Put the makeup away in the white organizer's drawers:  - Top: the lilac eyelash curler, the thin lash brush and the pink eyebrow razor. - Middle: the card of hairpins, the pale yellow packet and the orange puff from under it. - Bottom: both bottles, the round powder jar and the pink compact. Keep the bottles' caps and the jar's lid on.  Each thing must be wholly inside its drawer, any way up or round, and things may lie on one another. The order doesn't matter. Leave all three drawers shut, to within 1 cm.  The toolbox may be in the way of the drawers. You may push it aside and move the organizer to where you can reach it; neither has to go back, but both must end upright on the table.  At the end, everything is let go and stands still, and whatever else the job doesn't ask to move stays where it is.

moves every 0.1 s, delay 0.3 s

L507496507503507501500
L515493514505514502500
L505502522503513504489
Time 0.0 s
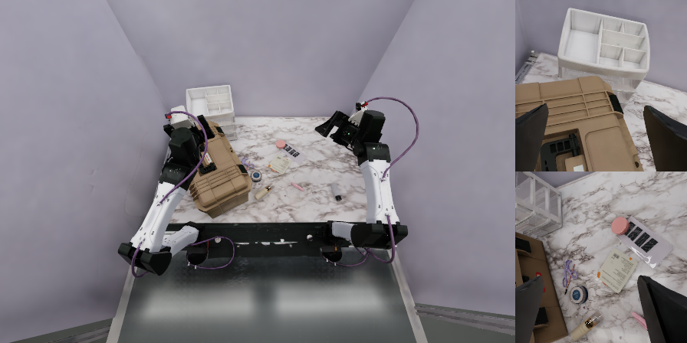C559 R568650389467541585584554506087 L437635382481504598596480519088

L494510527502510507489
L484517529500506508492
L489511522501505507500
L487508520501504507485
L483507519500503507485
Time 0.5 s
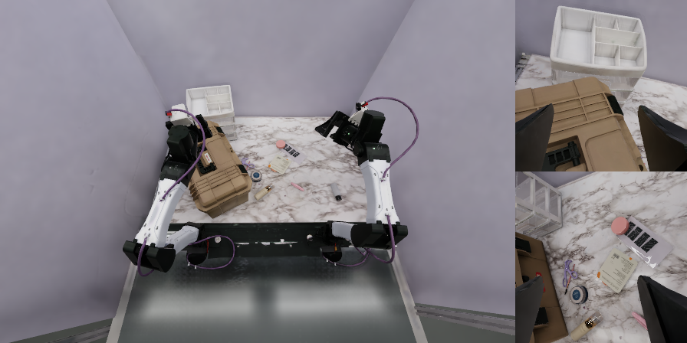C559 R568650389467541585584554506087 L435639388488506599598482513077

L475511521499501508489
L478511518499500507500
L480508522500500506487
L480503527501500506487
L475500532502498505491
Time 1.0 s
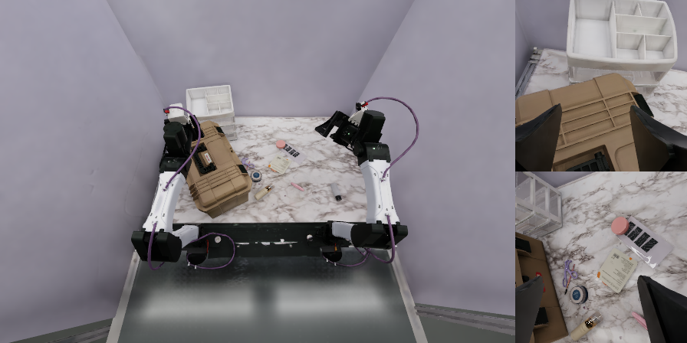C559 R568650389467541585584554506087 L425650395487514598598490515063

L477497538502498505500
L484488542504500505500
L489482546506502505500
L492479536507502504500
L491483536505501504500
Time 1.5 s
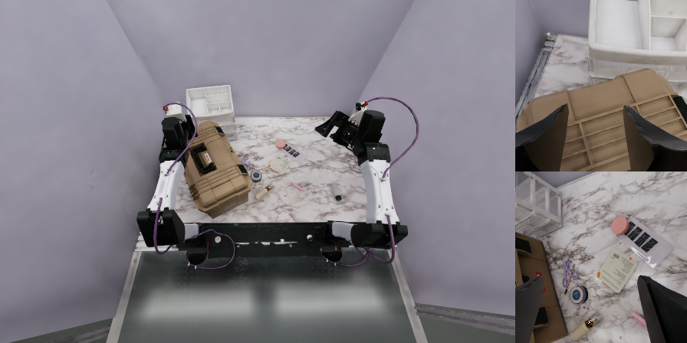C559 R568650389467541585584554506087 L417660406483523596598494518050

L490484537504501504500
L488485545504501505500
L490489534503501504500
L490489534504501504500
L490483537506501504500
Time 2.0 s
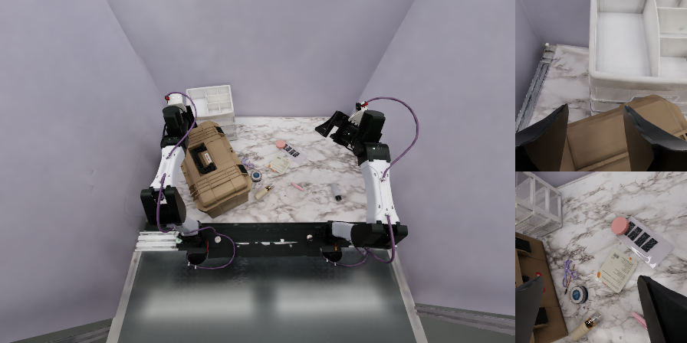C559 R568650389467541585584554506087 L414661419484524596598496518050

L488477545509500504500
L490481534508500504500
L491489531508500504500
L491489531509500504500
L491491532512500504500
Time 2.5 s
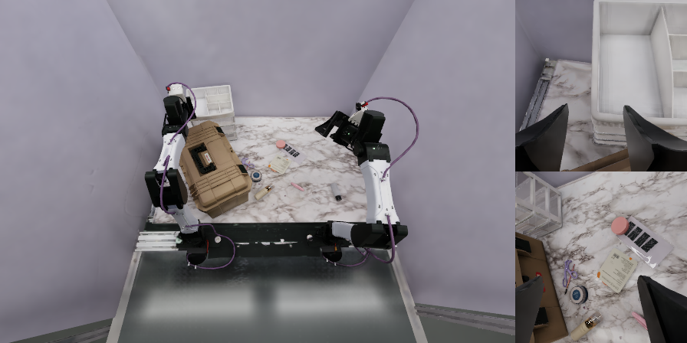C559 R568650389467541585584554506087 L410663435484524596598497518050

L492497528511500503500
L494495517510500503500
L495495510508500503500
L496498505505500502500
L496502503503500502500
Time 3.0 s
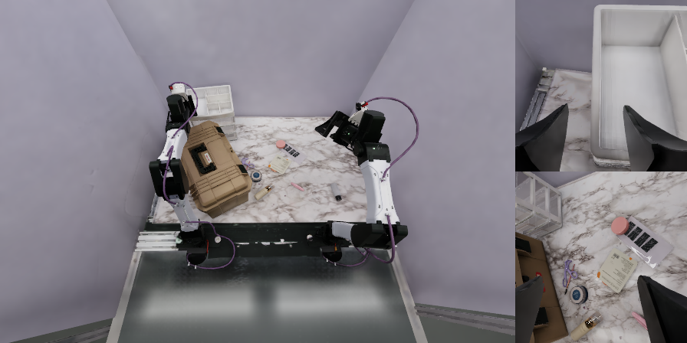C559 R568650389467541585584554506087 L408669443483521596598498518050

L497505503
L496505503502500502500
L496505503502500502500
L496503503502500502500
L497503503502500502500
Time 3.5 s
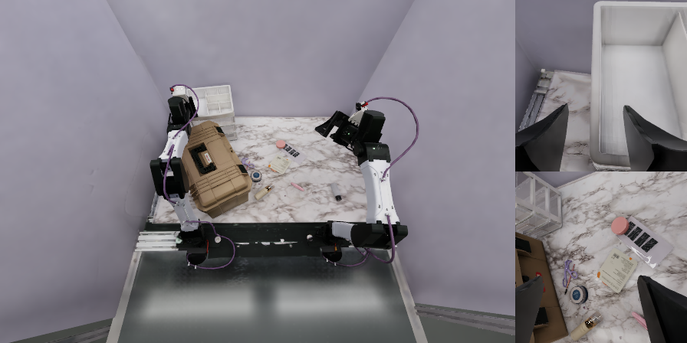C559 R568650389467541585584554506087 L408671443483521596598498518050

L496503503
L496500504
L496498504502500502500
L496497504502500502500
L496496504502500502500
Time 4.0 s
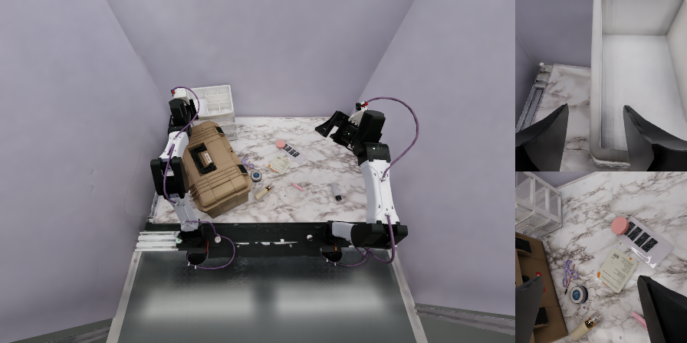C559 R568650389467541585584554506087 L408674443483523596598498518050

L496496504502500502500
L496496504502500502500
L497496504502500502500
L497496503
L498496502
L499496501
L500496501
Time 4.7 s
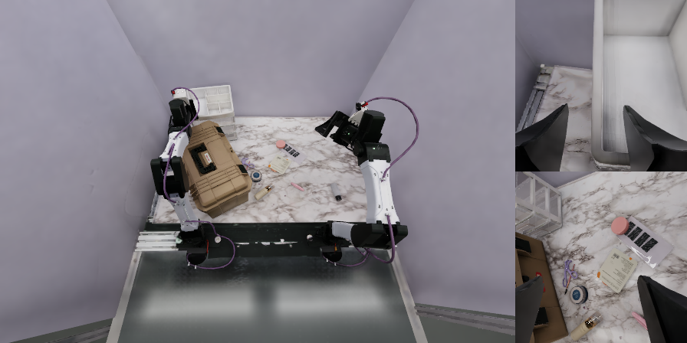C559 R568650389467541585584554506087 L408674444483522596598498518050

L500497500
L501497500
L501497500
L501497500
L501497500
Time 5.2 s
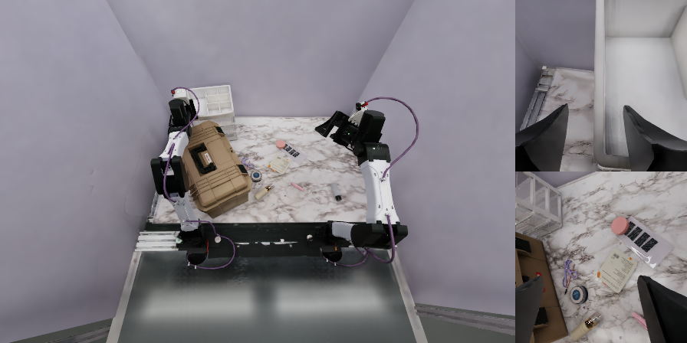C559 R568650389467541585584554506087 L407674444483521596598500518050

L501497500
L501497500
L501497500
L501498500
L501498499
L501498499
L501498499
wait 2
R505496509503505497500 L501498500501501500460
R510493517506511495500 L500499500501500500460
R500494525507511493500 L500498500501500500461
R490495532509509492500 L500499499501500500487
R480498536508506492493 L498499499501499500491
R477498537508506492493 L498499499501499500491
R477496537509507492491 L499497498500499500491
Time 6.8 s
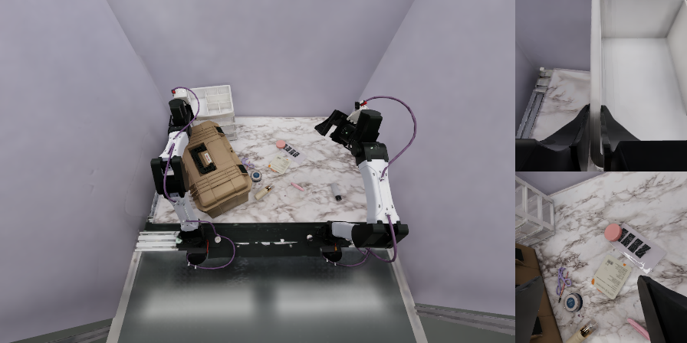C559 R567650393474541588588548503087 L408674444484521596599499516009

R477492537510507491500 L501496497498499500491
R477487537512507491494 L507493500498502500491
R477482537513507491500 L513490502498505500491
R478481537514506491495 L519490509498508500491
R477481537513506491500 L526489516499511500491
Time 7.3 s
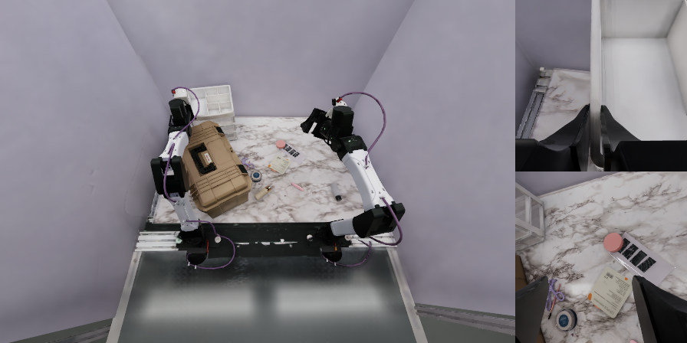C559 R553657403479542588592539503076 L408674444484521596599499516009

R477482537513506491494 L532487522501512500491
R476483537512506491500 L538486526503513500491
R476484536512505491494 L546486523504513500491
R476485536512505491500 L550486518505512499491
R477485535511506491495 L555487510505511499491
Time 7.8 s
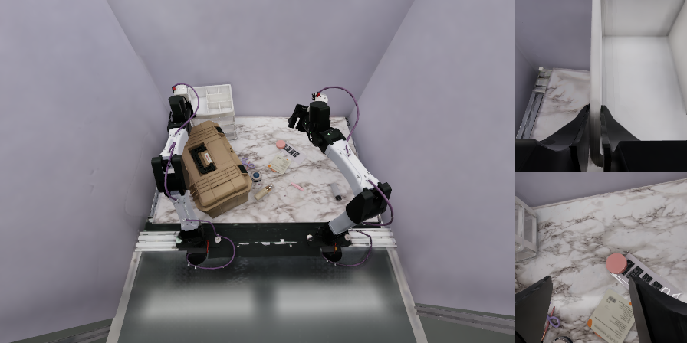C559 R542659414485539591596528503069 L409673447486524596599500515009

R476485535511506491500 L557487506504510498491
R475486534511505490494 L558487504504509498491
R476488534510505490500 L557487502504507498491
R476489533509505490494 L556487499504506498491
R476490533509505490500 L554488497504504498491
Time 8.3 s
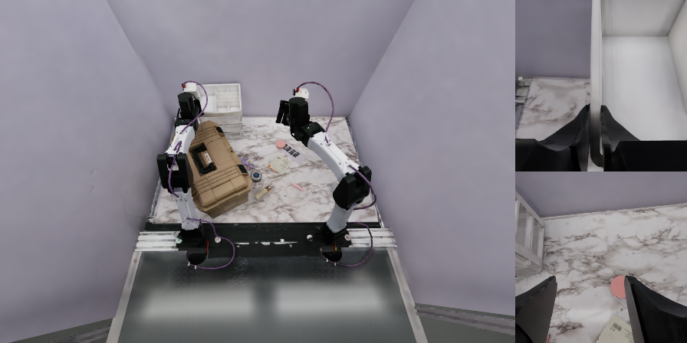C559 R529661426492534594599515503061 L422673452492524597600501508009

R476493531508505489494 L553489494504503498491
R479496528507505489500 L551489492503503498491
R487494520505505491500 L541489492503503498491
R490492515505503495500 L538487493504505498491
R492489512505502498500 L535486493504506498491
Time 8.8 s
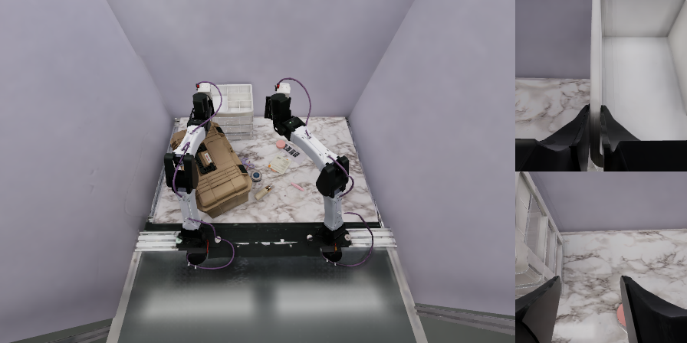C559 R517663437497529596600504502053 L435673451493523597600501507009

R490486511506501500500 L533485494505507498491
R490487511505501501500 L534484494505508499491
R490491509504501501500 L534482494505509499491
R493492506503501500500 L532482494505509499491
R497494503 L528485494504508499491
